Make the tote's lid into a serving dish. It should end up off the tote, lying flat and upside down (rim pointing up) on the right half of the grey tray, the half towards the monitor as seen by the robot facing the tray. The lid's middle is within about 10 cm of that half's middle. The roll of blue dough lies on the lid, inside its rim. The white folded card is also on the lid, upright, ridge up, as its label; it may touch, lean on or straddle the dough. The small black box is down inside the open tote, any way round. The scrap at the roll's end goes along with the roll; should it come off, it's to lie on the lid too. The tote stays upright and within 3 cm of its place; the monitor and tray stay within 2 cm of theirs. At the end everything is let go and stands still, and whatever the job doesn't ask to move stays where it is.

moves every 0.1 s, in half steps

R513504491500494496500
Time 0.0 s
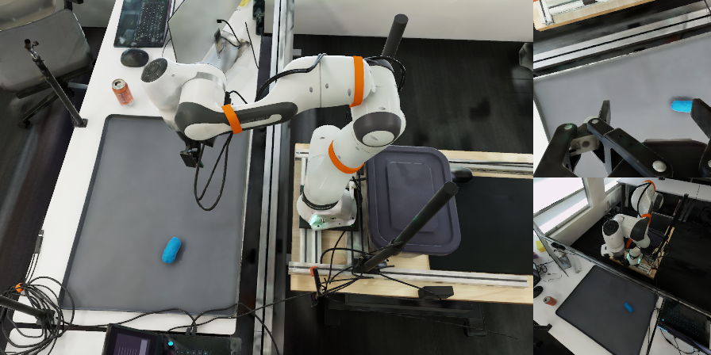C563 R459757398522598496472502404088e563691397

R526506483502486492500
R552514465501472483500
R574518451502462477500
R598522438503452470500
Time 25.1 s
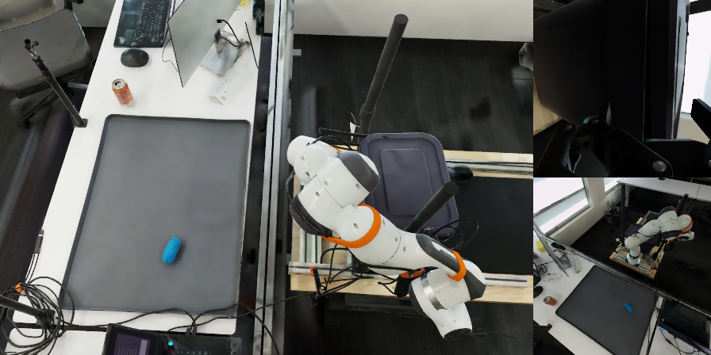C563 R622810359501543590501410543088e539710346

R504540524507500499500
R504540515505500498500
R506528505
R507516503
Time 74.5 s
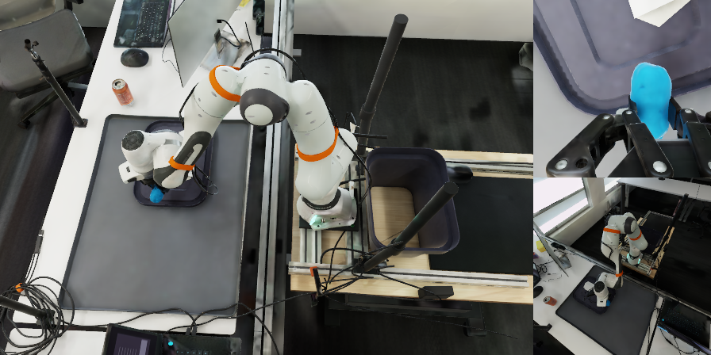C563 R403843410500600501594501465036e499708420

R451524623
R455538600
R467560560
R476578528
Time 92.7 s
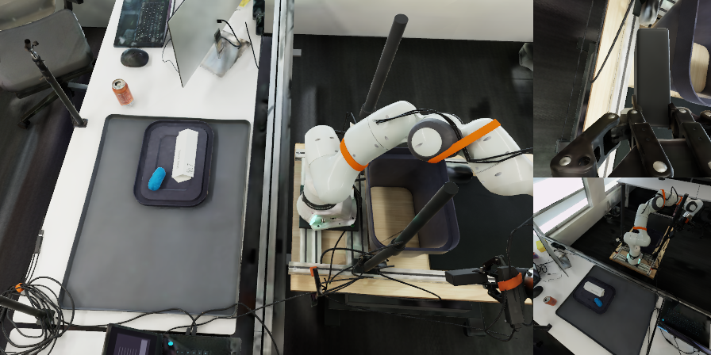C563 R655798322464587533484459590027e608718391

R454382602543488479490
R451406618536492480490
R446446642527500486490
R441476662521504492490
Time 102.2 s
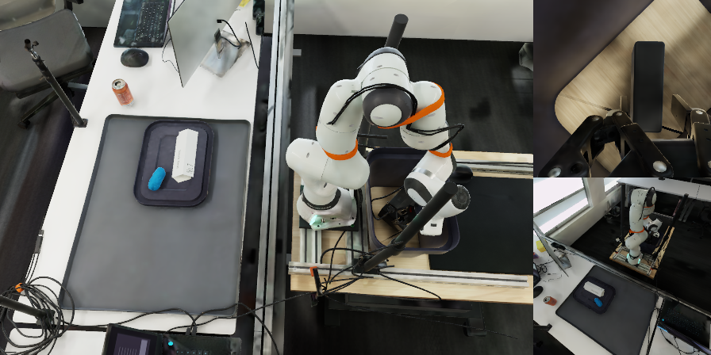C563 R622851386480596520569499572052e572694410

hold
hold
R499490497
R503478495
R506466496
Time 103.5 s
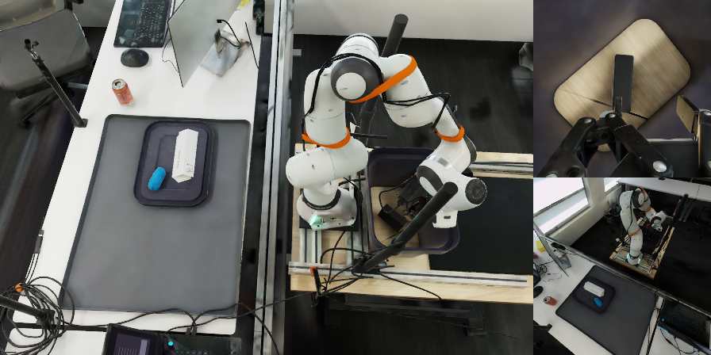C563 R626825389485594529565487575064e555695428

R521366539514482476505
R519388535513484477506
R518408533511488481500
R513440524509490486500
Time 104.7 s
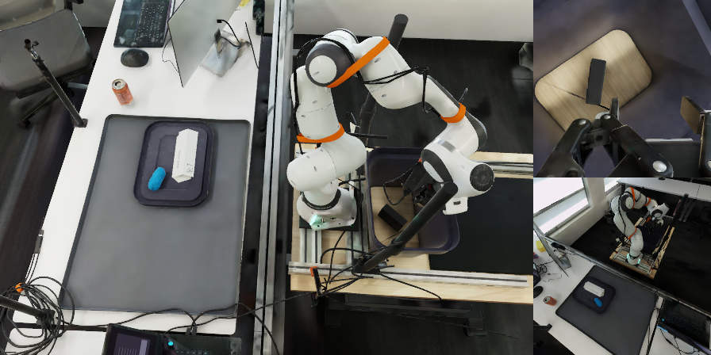C563 R629807395494593535557474578070e544700440

R502498496
R500500496
hold
hold
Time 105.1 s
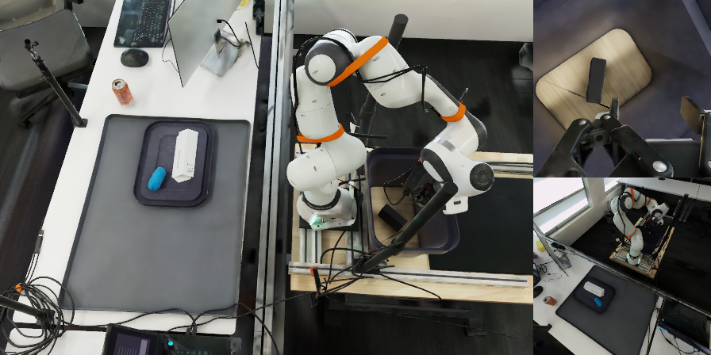C563 R629807395494593535557474578070e544701441

hold
hold
hold
hold
hold
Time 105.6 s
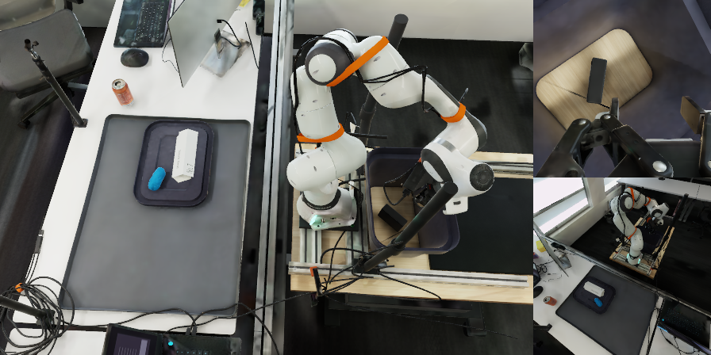C563 R629807395494593535557474578070e544701441

hold
hold
hold
hold
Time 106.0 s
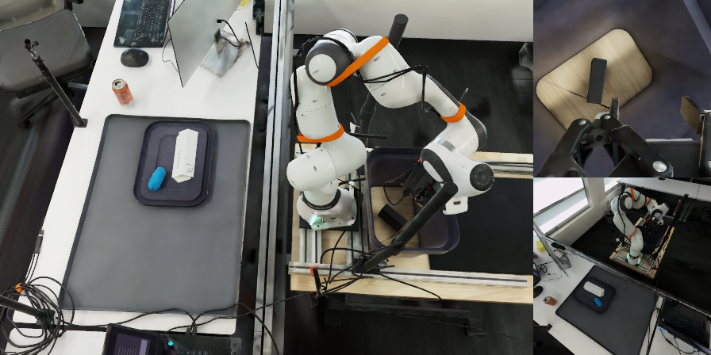C563 R629807395494593535557474578070e544701441

hold
hold
hold
hold
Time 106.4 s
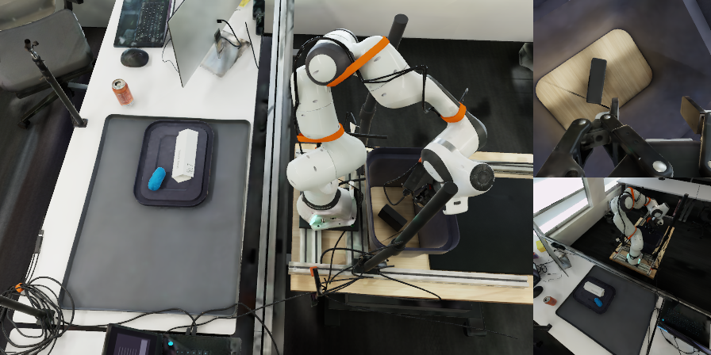C563 R629807395494593535557474578070e544701441

hold
hold
hold
hold
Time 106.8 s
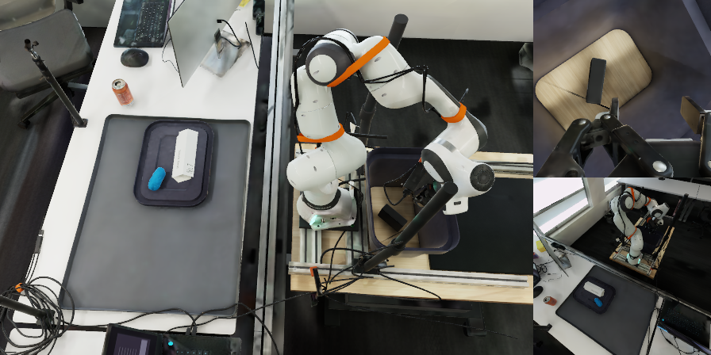C563 R629807395494593535557474578070e544701440

done
